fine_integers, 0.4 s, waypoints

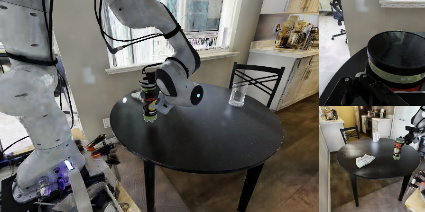R 443 36 195, 12 95 -29, 99 -13 1, 73. Camera -7 -556 503, 59 66 -47, 74 -67 -1
44323,3562,19451,-15291,-13500,-11394,7273

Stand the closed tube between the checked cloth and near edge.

45365,18887,20043,-12579,-15401,-9176,3308
